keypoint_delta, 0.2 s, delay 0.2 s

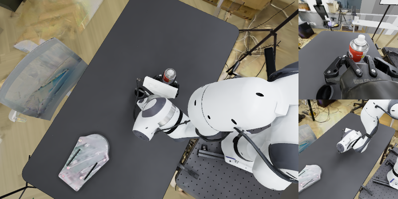R 96 822 287, 36 45 82, 92 0 -40, 54. Camera 973, 0 98 21, 100 0 0

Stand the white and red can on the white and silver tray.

R467496455515495490444495529
